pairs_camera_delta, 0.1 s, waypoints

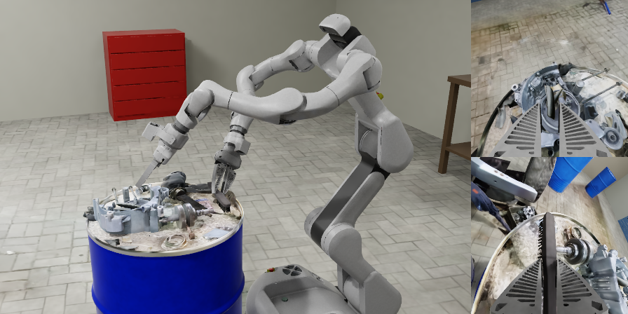R -63 129 1911, -28 88 -38, -79 -44 -43, 26. L -330 87 1811, -59 76 27, 8 -27 96, 33. Camera 865, 0 -94 -34

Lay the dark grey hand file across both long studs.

R: position x=-20 y=-22 z=+3 rotation rx=-2.2 ry=+6.4 rz=-1.9 grip=-2 | L: position x=+0 y=+0 z=+0 rotation rx=+0.2 ry=+0.0 rz=+0.1 grip=+1
